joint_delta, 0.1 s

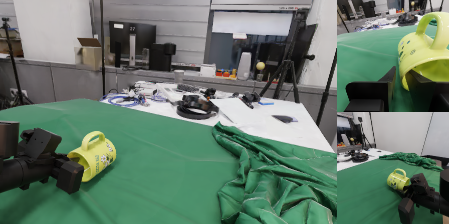R joints 20 131 26 85 18 13, 397 88 45, 94 1 -33, -2 -99 -10, 16. Camera 85 -298 352, 87 34 -34, 38 -92 6

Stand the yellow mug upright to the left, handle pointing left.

R498503499509498499484
